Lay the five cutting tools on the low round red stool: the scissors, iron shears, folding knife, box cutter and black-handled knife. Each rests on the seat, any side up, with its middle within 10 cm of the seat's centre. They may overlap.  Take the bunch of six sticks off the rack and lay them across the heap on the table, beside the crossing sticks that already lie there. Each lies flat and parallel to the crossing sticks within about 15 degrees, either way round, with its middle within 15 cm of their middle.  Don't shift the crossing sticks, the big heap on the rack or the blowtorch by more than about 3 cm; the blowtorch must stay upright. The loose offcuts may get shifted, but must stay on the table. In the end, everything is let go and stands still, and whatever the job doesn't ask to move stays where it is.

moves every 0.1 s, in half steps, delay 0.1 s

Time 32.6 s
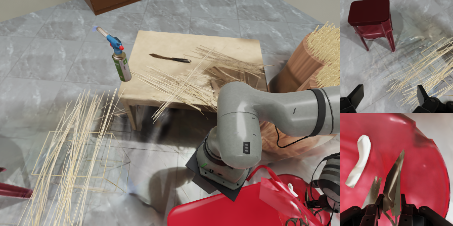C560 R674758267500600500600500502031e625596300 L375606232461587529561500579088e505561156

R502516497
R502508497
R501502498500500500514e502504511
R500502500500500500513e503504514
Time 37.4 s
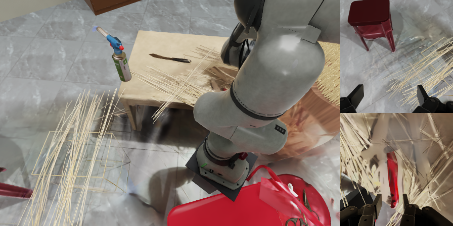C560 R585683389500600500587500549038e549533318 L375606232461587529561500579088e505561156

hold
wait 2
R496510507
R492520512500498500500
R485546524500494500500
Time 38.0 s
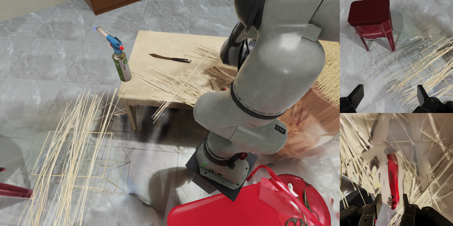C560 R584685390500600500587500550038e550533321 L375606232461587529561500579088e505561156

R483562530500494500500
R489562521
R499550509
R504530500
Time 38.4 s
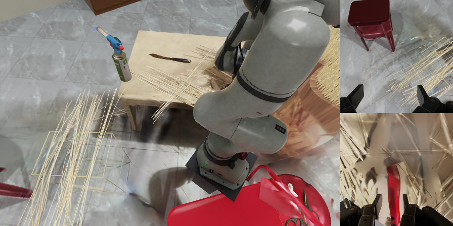C560 R581696394499600500585501552038e556536334 L375606232461587529561500579088e505561156

R502524501
R501514503500500500461
R502504501500500500461
R503498502501500498465
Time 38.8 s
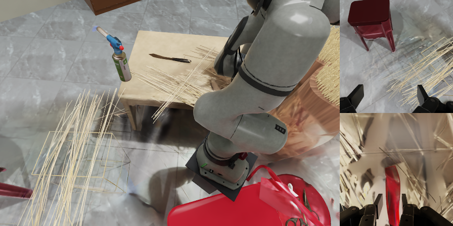C560 R581700394500600500585500552030e559538339 L375606232461587529561500579088e505561156

R502498501501500498474
R500498500501500498475
R501500498500498500476
R501498498
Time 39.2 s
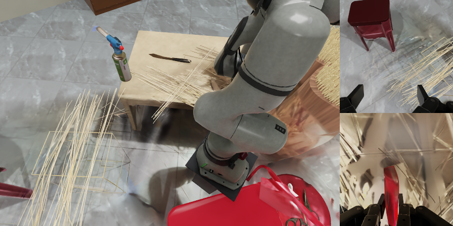C560 R581700394500600500585500552024e559538339 L375606232461587529561500579088e505561156

R503486499
R500474500
R503450495
R508434491
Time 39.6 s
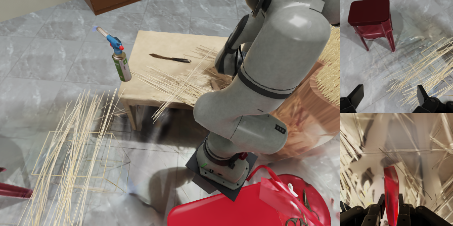C560 R581698394500600500585500552024e558537336 L375606232461587529561500579088e505561156

R513444487
R511466486
R505494492
hold
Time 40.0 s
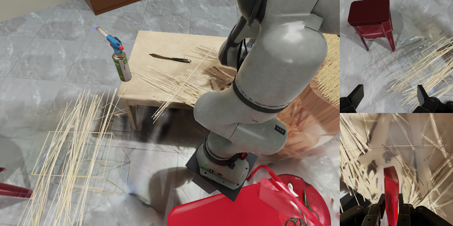C560 R584687392500600500585500552024e552534324 L375606232461587529561500579088e505561156

hold
hold
R505500492
R514500483500502500490
R535500456500506500490
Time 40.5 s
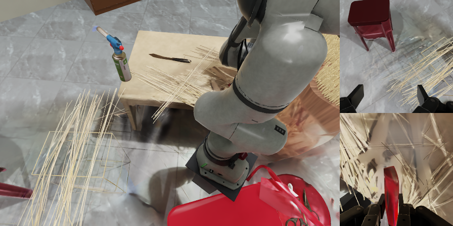C560 R584687392500600500585500553024e552534324 L375606232461587529561500579088e505561156

R549502439
R569502414500506500490
R578502403501508498490
R584504395501508498490
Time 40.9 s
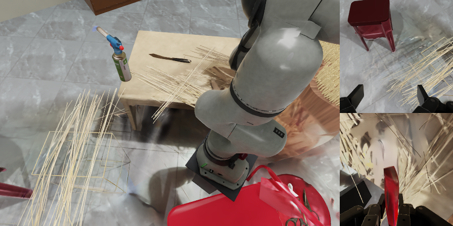C560 R596687377499600500588500548024e552533319 L375606232461587529561500579088e505561156

R580506392501508498490
R576510392500508500490
R575510389498508499490
R569514388498516499490
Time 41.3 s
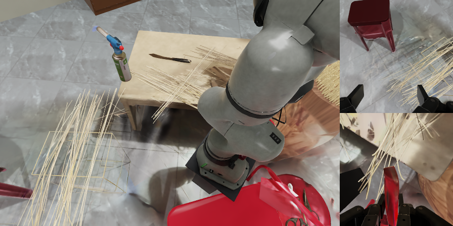C560 R610688358500600501591500542024e553533314 L375606232461587529561500579088e505561156

R568518387500522500490
R566520385500524500490
R564522384500524500490
R561524385498522499490
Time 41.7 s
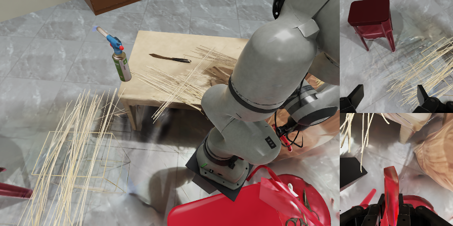C560 R625692331500600500597500525024e561534312 L375606232461587529561500579088e505561156

R561524385500520500490
R560530384500522500490
R559536386500526500490
R554552390498528499490
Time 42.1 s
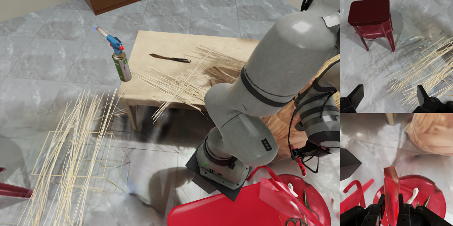C560 R636696310500600500599500511024e571536313 L375606232461587529561500579088e505561156

R552562393500528500490
R539586409500528500490
R533600419500528500490
R513622449500528500490
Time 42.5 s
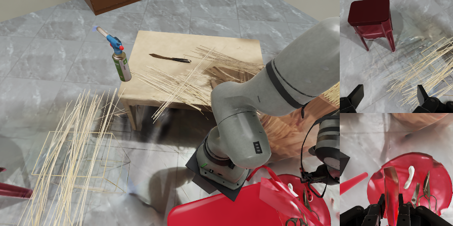C560 R645708287500600500599500489024e592546313 L375606232461587529561500579088e505561156

R503630469501528498490
R496634481499528497490
R496634481499530497490
R500622488501516498490
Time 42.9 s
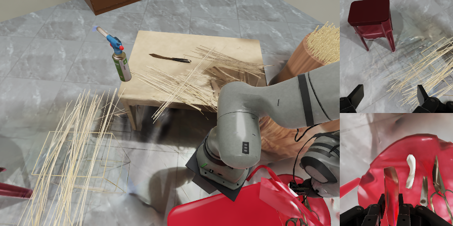C560 R645737279499600500594500465024e613569301 L375606232461587529561500579088e505561156

R504610493
R505578496e527578477
R503560499
R504536500
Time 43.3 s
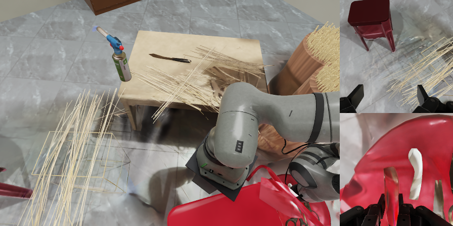C560 R645757277500600501592500461024e621588291 L375606232461587529561500579088e505561156

R503528499
R499516497
R501508498
R500502500498500499514
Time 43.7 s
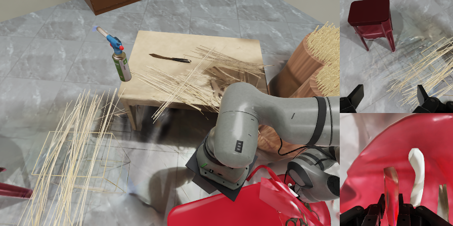C560 R645762277500600501592500461024e623593291 L375606232461587529561500579088e505561156

R498502499500500500513
R497502501500500500513
R498502499500500500506
hold
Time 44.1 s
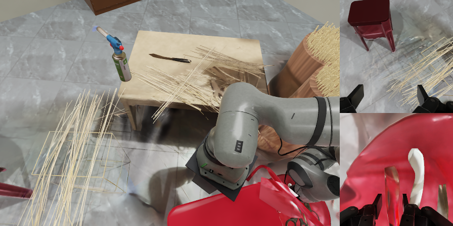C560 R645762277500600500592500461037e623593291 L375606232461587529561500579088e505561156

hold
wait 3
R500488500
R500474500
R499438502
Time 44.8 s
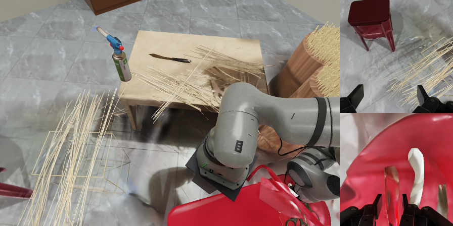C560 R645761277501600500592500461037e622591291 L375606232461587529561500579088e505561156

R498412503
R499380509501492503500
R502366515501484503500
R503358521499476502500
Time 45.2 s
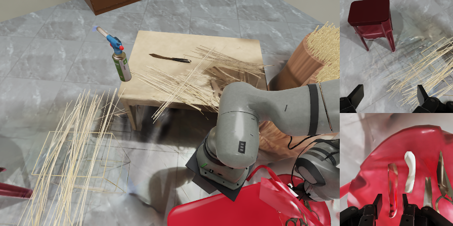C560 R647742278501600500594499465037e616575298 L375606232461587529561500579088e505561156

R504360524499474502500
R492370538501472503500
R486376555501470503500
R466396583500470500500
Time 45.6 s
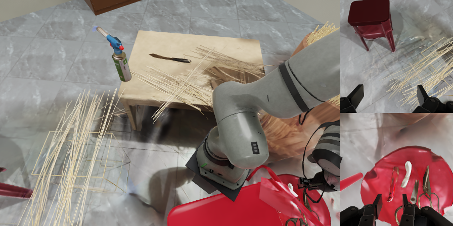C560 R648714284501600500599499486037e599552313 L375606232461587529561500579088e505561156

R453414600499470502500
R442438613499472502500
R441448614499472502500
R437462617502474501500
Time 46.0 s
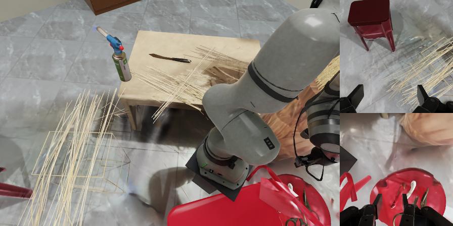C560 R639698306500600500600500508037e576538316 L375606232461587529561500579088e505561156

R436468618502478501500
R438474619500478500500
R437476621499478502500
R433480621499478502500
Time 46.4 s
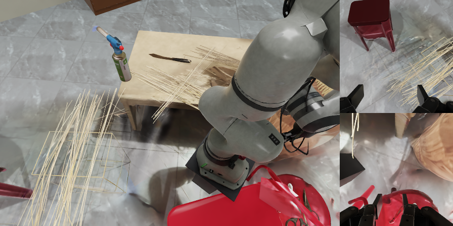C560 R627692330501600500596499527037e562534311 L375606232461587529561500579088e505561156

R435480620500478500500
R433484621500476500500
R432484618500474500500
R431486620501472503500
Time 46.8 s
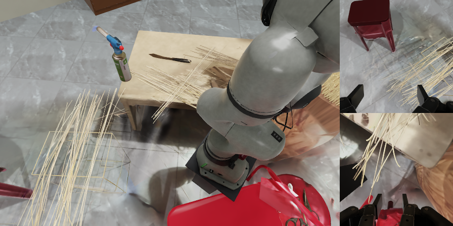C560 R613688356501600500590499544037e555533312 L375606232461587529561500579088e505561156

R433486621501470503500
R431490620499468502500
R431494620499468502500
R430496617499470502500
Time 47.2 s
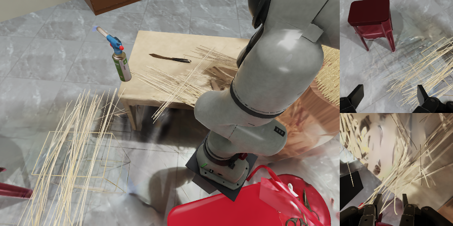C560 R599686381501600500577499564037e553533319 L375606232461587529561500579088e505561156

R429494619499470502500
R429494619499470502500
R429496619499470502500
R430496617499468502505
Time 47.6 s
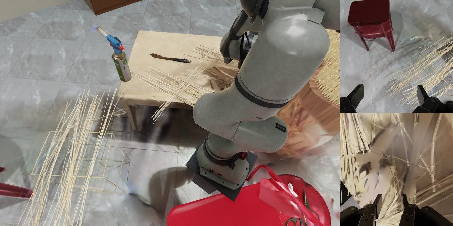C560 R584684405501600501559499580037e554535330 L375606232461587529561500579088e505561156

R432496618499468502505
R433494616499468502505
R433494616497468501500
R442496598497474501500
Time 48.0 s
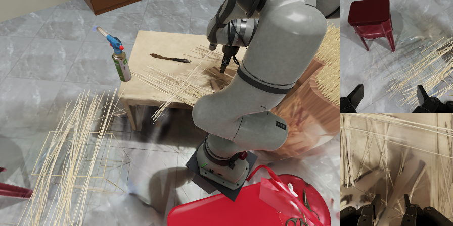C560 R569683430500600501538499592042e555539343 L375606232461587529561500579088e505561156

R451496585497478501500
R473498554497486501500e490518534
R480498535498492499500e488512523
R490498512
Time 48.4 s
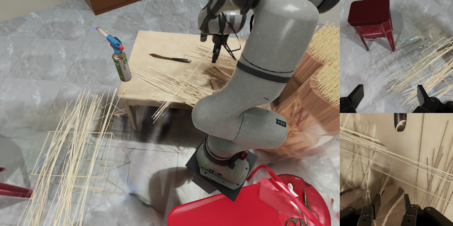C560 R561683445500600500525500597042e555544352 L375606232461587529561500579088e505561156

hold
R505500496
hold
hold
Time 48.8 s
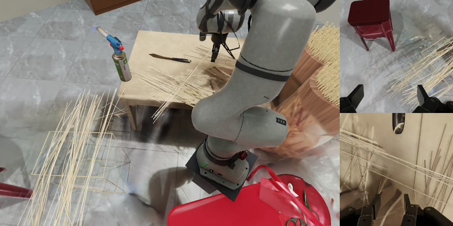C560 R560683446500600500524500597042e554545353 L375606232461587529561500579088e505561156

hold
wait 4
R488500504499498502500
R476500508
R441500522502496501500
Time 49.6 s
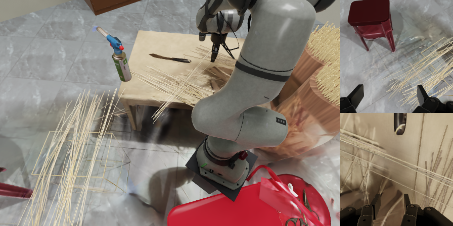C560 R559683446500600500523500597042e553545354 L375606232461587529561500579088e505561156

R420504529500494500500
R390506539500492500500
R381504545500492500500
R392502543500494500500
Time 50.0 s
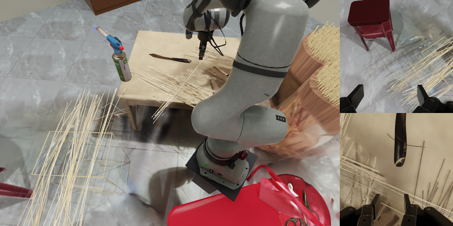C560 R540683452499600500518500598042e549547357 L375606232461587529561500579088e505561156

R409504535498494499500
R447504523
R466504516
R488500507
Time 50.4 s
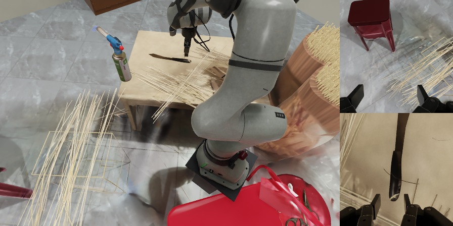C560 R524683458499600500514500599042e545550362 L375606232461587529561500579088e505561156

R497500505
hold
hold
hold
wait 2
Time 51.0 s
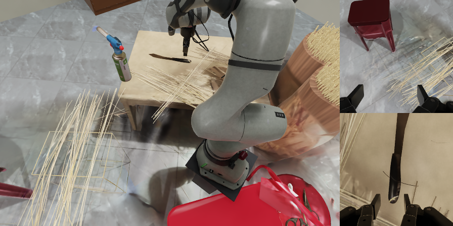C560 R522683458500600500515500599042e544551363 L375606232461587529561500579088e505561156

hold
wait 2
R492510502
R483520504500504500500
R470544507501510498500
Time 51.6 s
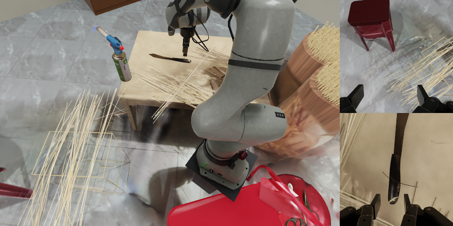C560 R521684459500600499515501599042e544552364 L375606232461587529561500579088e505561156

R462560511501514498500
R476562508501508498500
R493550507
R507530504
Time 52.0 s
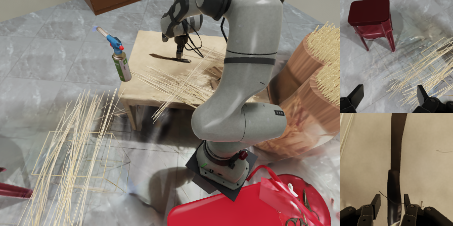C560 R515696460500600499522501598042e541558370 L375606232461587529561500579088e505561156

R502522501
R499512502502500501460
R501504503502500501460
R502500501500500500460
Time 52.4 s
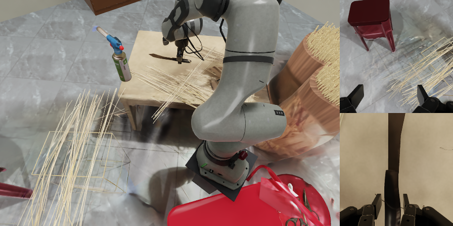C560 R516700460500600500522500598034e541560372 L375606232461587529561500579088e505561156

R501500498500500500470
R500500500500500500472
R500500500500500500473
R500486500500500500473
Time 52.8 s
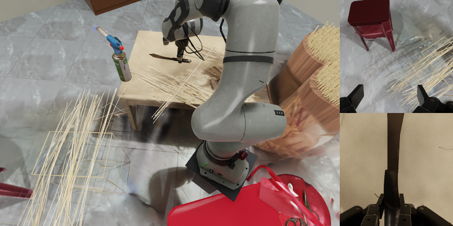C560 R516700460500600500522500598027e541560372 L375606232461587529561500579088e505561156

R500474500
R506446494
R509430489
R512442484
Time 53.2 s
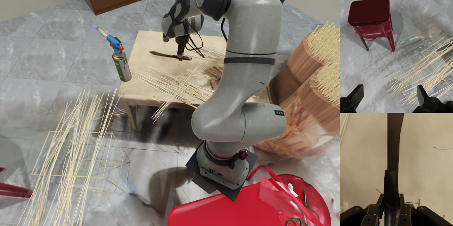C560 R517693460500600500522500598027e542557369 L375606232461587529561500579088e505561156

R514466485
R506494490
hold
R497496501
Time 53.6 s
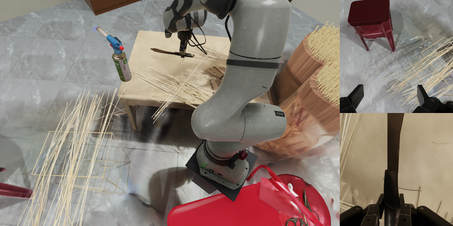C560 R519687458500600500522500598027e543553365 L375606232461587529561500579088e505561156

hold
hold
hold
hold
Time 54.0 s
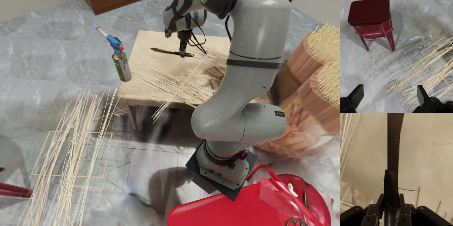C560 R519687458500600500522500598027e543552364 L375606232461587529561500579088e505561156

hold
R508500491
R516500482500504500490
R539498458500510500490
R553496443500514500490
R575496420502518501490
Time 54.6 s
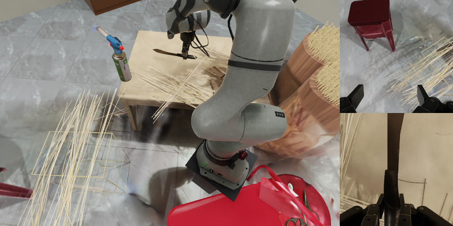C560 R524687452500600499526501596027e544549361 L375606232461587529561500579088e505561156

R584496409503522499490
R591496399503522499490
R587496401500522500490
R587496404500522500490
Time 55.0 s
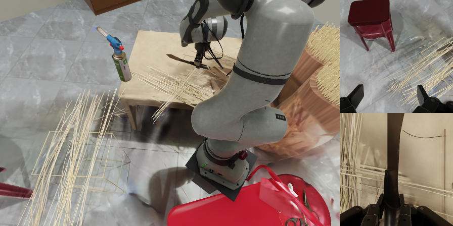C560 R539686436500600500540500592027e547542349 L375606232461587529561500579088e505561156

R590496403500524500490
R588494402503522499490
R588494402503522499490
R589494405502522501490
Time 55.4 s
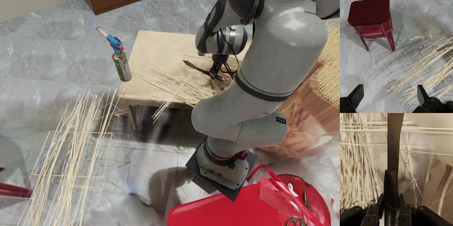C560 R560685413500600500557500582027e550536333 L375606232461587529561500579088e505561156

R590496403500522500490
R589494405500522500490
R589496405501522498490
R590496403501522498490
